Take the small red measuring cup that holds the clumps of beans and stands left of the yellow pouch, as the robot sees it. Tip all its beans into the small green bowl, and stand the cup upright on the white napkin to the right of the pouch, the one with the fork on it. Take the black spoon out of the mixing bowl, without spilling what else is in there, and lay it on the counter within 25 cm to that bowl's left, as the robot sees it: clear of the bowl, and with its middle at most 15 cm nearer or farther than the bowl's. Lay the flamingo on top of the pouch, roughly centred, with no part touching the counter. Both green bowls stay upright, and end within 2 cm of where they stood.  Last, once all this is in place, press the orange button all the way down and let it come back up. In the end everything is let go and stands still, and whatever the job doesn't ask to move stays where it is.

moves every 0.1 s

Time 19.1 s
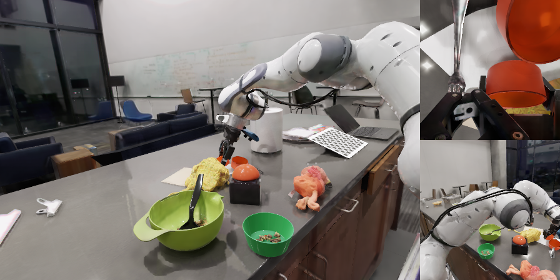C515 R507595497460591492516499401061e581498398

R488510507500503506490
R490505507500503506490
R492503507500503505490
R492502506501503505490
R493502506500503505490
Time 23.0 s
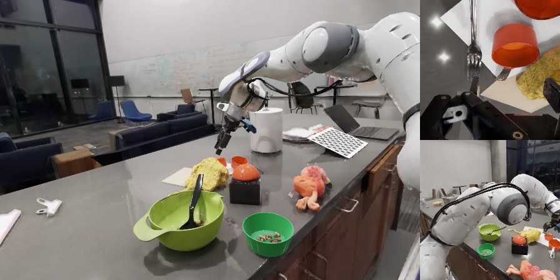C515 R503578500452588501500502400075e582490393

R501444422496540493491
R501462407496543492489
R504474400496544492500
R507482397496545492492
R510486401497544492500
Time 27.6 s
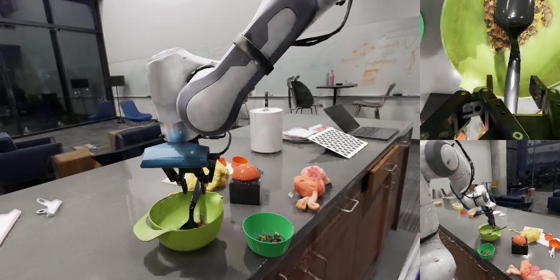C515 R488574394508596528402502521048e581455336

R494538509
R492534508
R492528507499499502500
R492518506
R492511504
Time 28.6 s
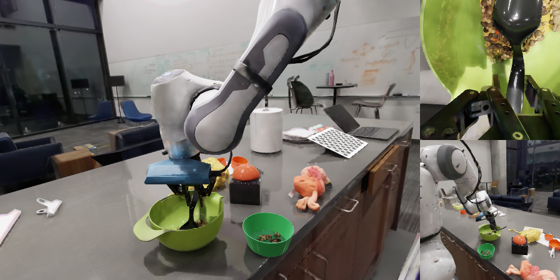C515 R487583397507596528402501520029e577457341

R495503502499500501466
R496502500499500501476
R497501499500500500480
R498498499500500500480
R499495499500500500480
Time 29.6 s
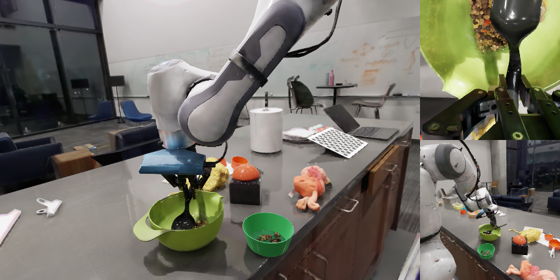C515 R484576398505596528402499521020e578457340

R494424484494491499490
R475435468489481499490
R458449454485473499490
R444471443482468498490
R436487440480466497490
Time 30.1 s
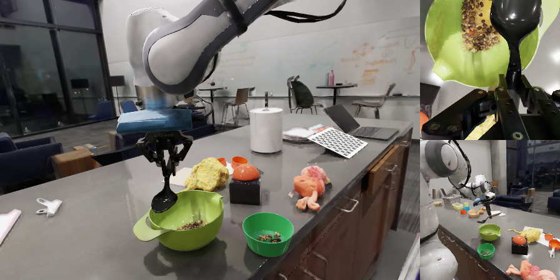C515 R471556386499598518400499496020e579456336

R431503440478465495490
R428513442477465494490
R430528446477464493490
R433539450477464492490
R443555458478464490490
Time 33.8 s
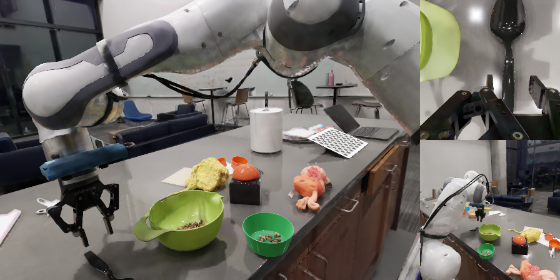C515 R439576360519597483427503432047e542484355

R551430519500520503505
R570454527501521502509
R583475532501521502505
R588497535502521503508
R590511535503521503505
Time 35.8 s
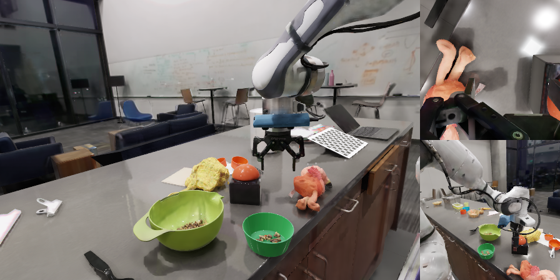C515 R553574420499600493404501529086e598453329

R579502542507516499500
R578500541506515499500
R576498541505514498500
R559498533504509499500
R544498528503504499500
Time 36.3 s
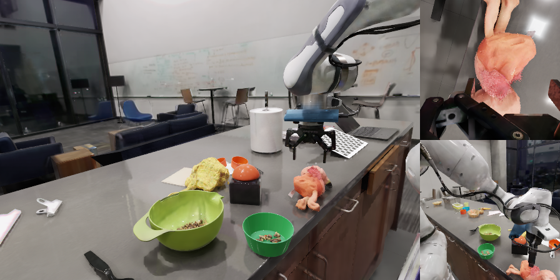C515 R580573433499600498413500549086e601453329

R524500521
R512502516
R505504512
R504504510501497499500
R504504510501497499500
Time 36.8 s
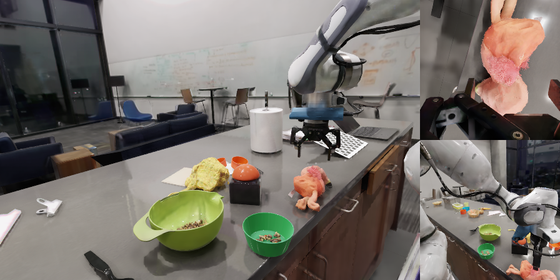C515 R584572435499600500413500549086e601453330

R504503509
R503503506
R502501503
R500500501
hold
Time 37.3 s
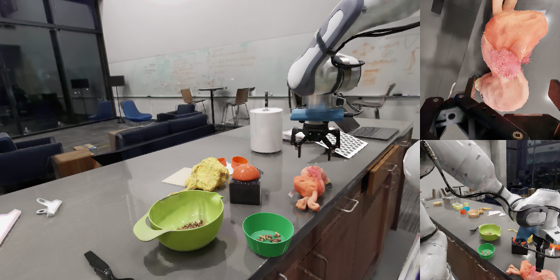C515 R585573438500600500412500548086e600453333

R498499499
R499499499
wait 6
R499504498
R499510499
R499524498
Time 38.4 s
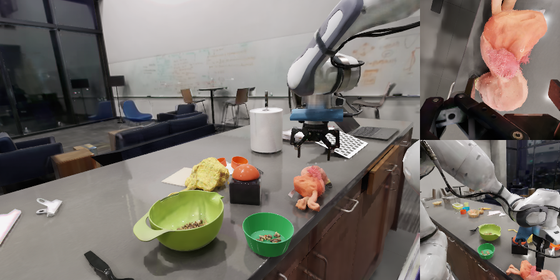C515 R584574438500600500412500548086e600453333

R499538498
R499549498
R499554498
R498546498
R497536499
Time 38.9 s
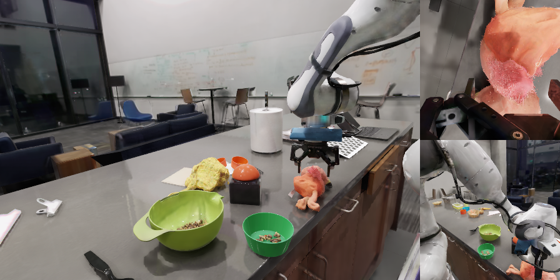C515 R585589437501600501412501548086e598454342

R497521499
R496511499
R496505499
R495502499
R496502498500500502460
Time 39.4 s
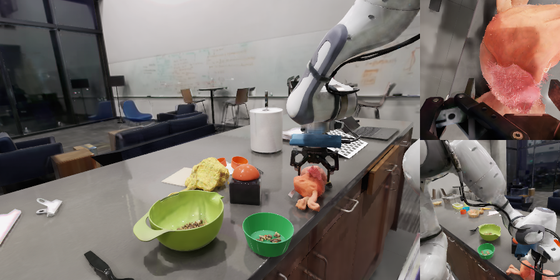C515 R585592438502600500412501548085e597455345

R496502498500500502460
R496502498500500502460
R496502498500500501460
R498501498500500501460
R499501498500500500460
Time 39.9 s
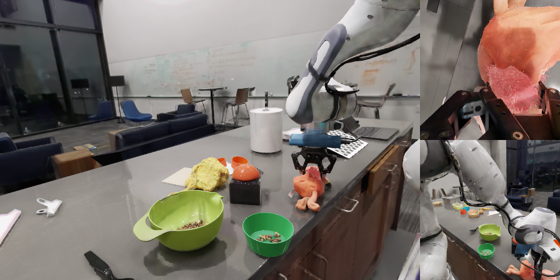C515 R584592438500600500412500548047e597455345

R500497498500500500460
R500494498499500500460
R500480499499500500460
R500467499
R497448500498491499490
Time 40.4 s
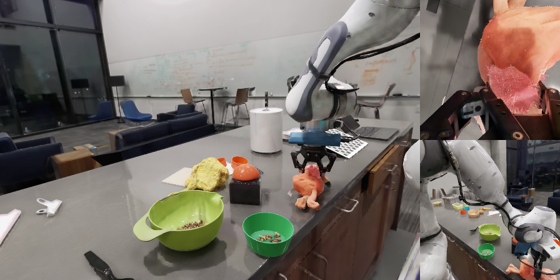C515 R583590437500600500411500546047e597454343

R494433501496482498490
R484432505495469496490
R476437508494460495490
R468452512493455492490
R463464515493452490490
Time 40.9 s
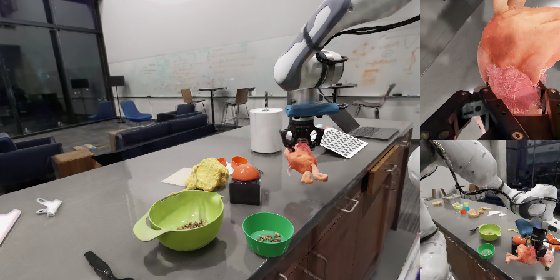C515 R572569438502600495400502505047e598453336

R459476519494451487490
R457484522495451486490
R456490525496451485490
R455493527497451485490
R455494529498451485490
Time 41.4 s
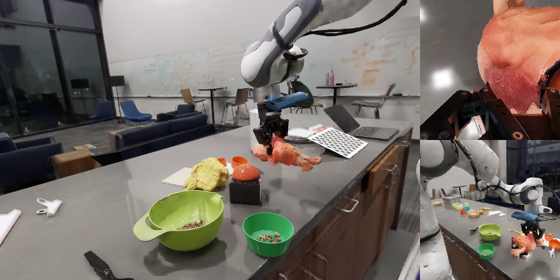C515 R552565442516599498418512444047e591455344

R455494529500451485490
R455493530501451485490
R454492530503451485490
R453492531505451486490
R451492532507451487490
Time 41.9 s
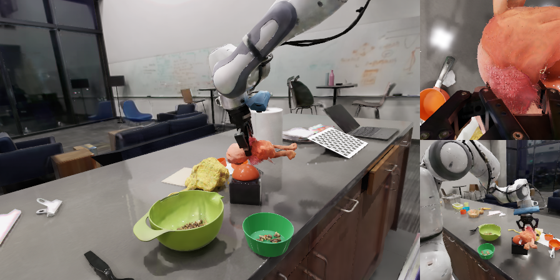C515 R532565448526596514471521407047e583458350

R450492532509452489490
R449493532509452490490
R448493532510451491490
R447494532511451492490
R446496531512451494490
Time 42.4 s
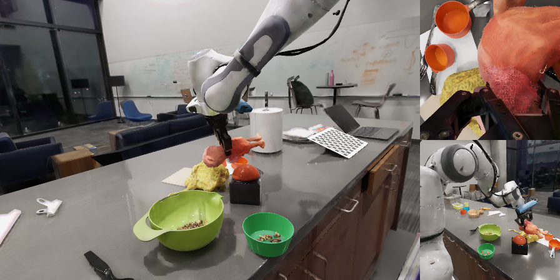C515 R511565455517591538534531411047e578460353

R446499530513451495490
R450506527511459496490
R455513523510466497490
R470519518507479498490
R483522515505488498490
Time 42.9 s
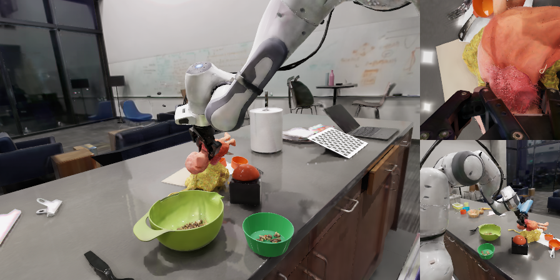C515 R494571460498587550569537438047e574463358

R492517515504495498490
R496512515504497499490
R497504516504499500490
R498499515504500500490
R498496514504501501490
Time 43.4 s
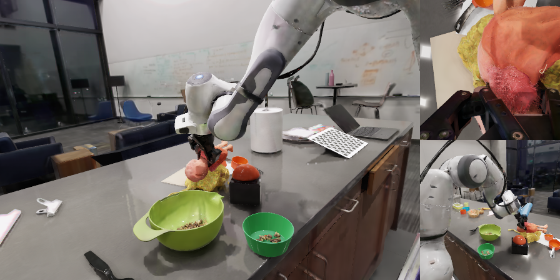C515 R493576460497587550573536442047e572465361

R498496513504501501490
R498496513504501501490
R498496513504501501490
R498497512503501501490
R498498509
R499499505
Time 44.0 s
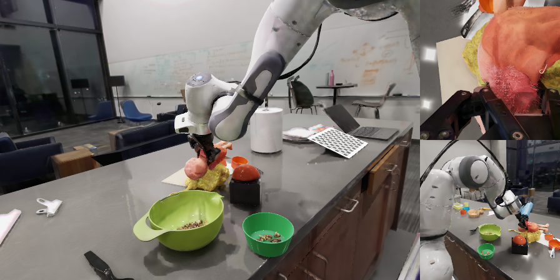C515 R492575463497585552572538443047e572466362

R500499502
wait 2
R501499498
R501499498
R501499498
R501499498
R501499498
R501499498
R501499498
R501499498500500499530
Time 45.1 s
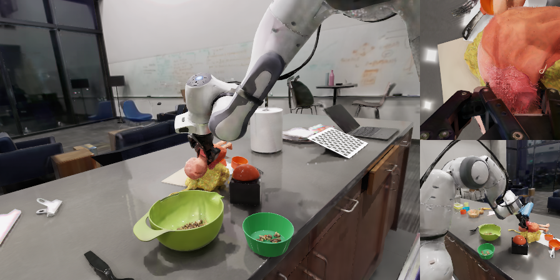C515 R492575464497585553572539442047e572466362

R501499498500500499530
R501499498500500499530
R501499499500500499522
R502500499500500499513
R502500499
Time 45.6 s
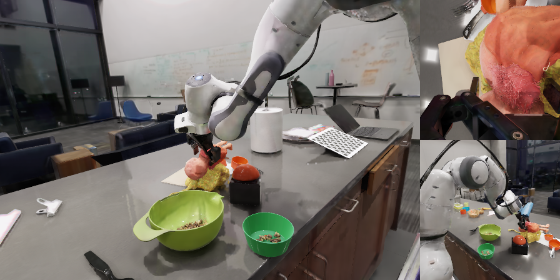C515 R492575464496585553572539443077e572466362

R502500499
R502500499
R502500499
hold
hold
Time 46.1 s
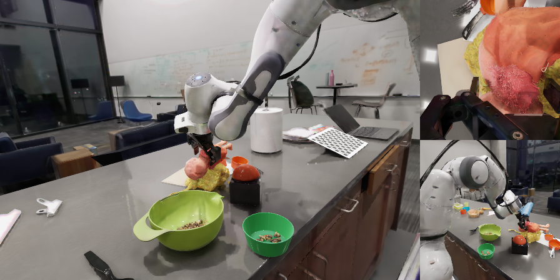C515 R492575464497585553572539442077e572466362

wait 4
R500497497
R500493495
R501478486
R501465478
R509451469494500500482
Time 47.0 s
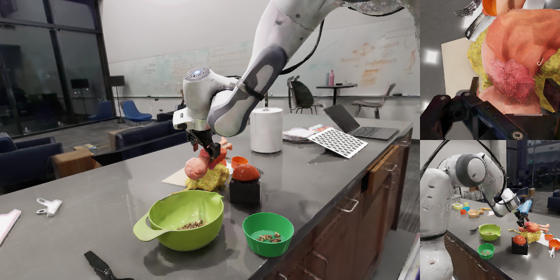C515 R492569461498584554572538443075e574463358

R517443462488501500482
R536455458480500500460
R551471456474500500465
R561493456471499500460
R564509458469499501460
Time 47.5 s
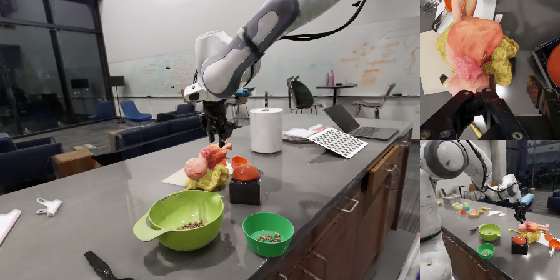C515 R508556446501596529572519433037e584456345

R559520460470499502460
R554526463472499502468
R539523472480499503478
R525519479488499504488
R510511487494499504500
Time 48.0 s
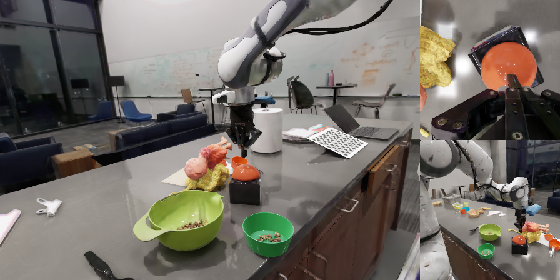C515 R527565435504600502572499431000e589455342

R501504492497499504500
R496498497498500504500
R494496500499500505500
R493497500499500505500
R494497500499500505500
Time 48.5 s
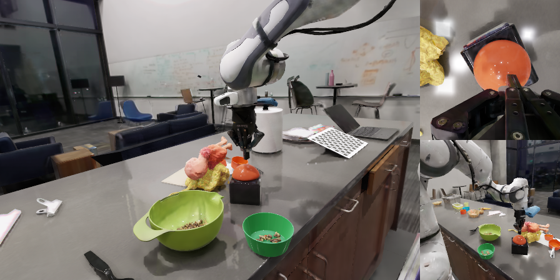C515 R528565433503600500573498431000e589455341

R495498501499500504500
R497499502
R498500502
R497501502
R497501502
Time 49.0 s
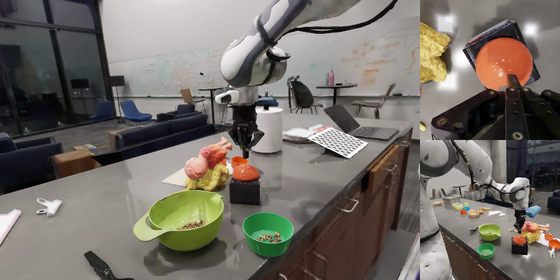C515 R527565433500600500573500431000e589454341

R498501501
hold
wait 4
R500505501
R500508501
R500517501
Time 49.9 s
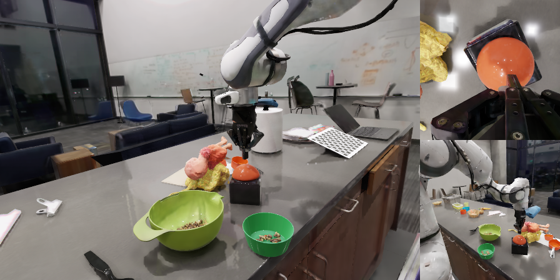C515 R527566433499600500573500431000e589455341

R500523501
R501523501
R501520501
R500512502
R500507501
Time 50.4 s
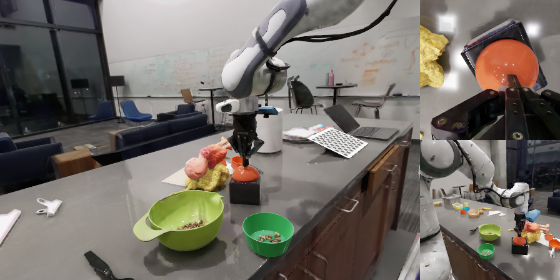C515 R527571433499600500573501431000e588455343

R501506501
R501506501
R501506501
R501506501
R501506501
R501506501
R501506501
R501506501
R501506501
R501506501
R501506501
R501499500
R502491499
R504471497500500499540
R506451495500500499540
R507432493500500499540
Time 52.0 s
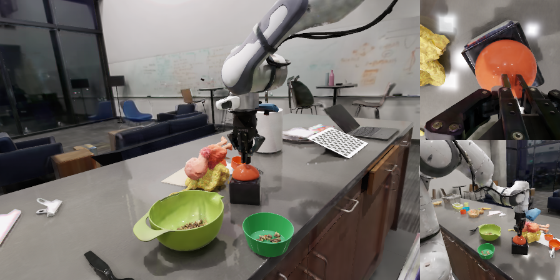C515 R528567433499600500572500431018e589455341

R508420491500500499540
R507429491500500499540
R506443491500499500540
R505464492499499499540
R504479493498499499536
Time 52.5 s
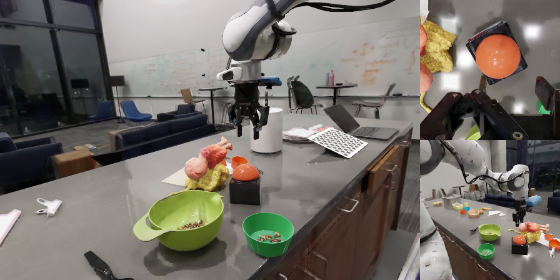C515 R529549432499600502572502431060e594453333

R503487495498500499527
R502490496498500499517
R501489496498500499508
R501489496
R500490498
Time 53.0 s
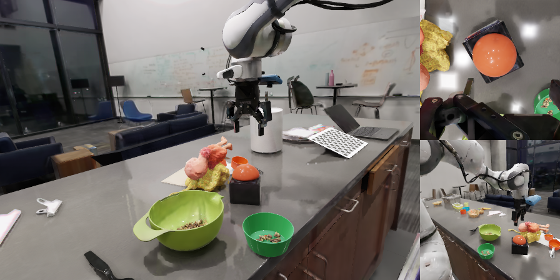C515 R530547431500600500572500431087e594453333

R500492499
R500495499
R500498499
hold
hold
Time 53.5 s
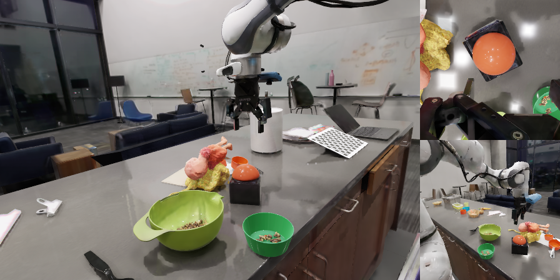C515 R530545431500600499572499431087e594453333

hold
hold
hold
hold
hold
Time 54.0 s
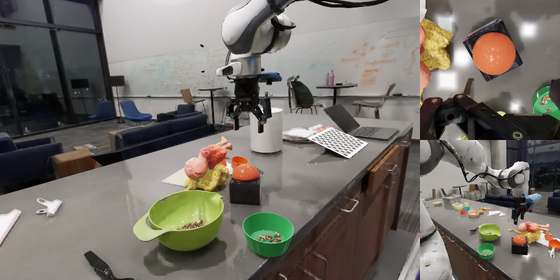C515 R530545431500600499572499431087e594453333

hold
hold
hold
hold
hold
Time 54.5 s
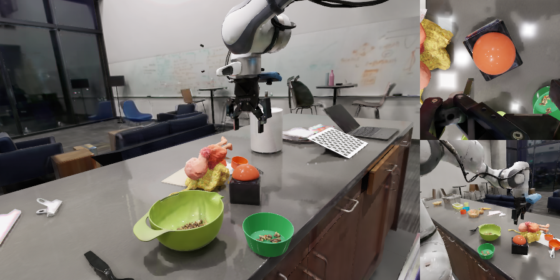C515 R530545431500600499572499431087e594453333

done
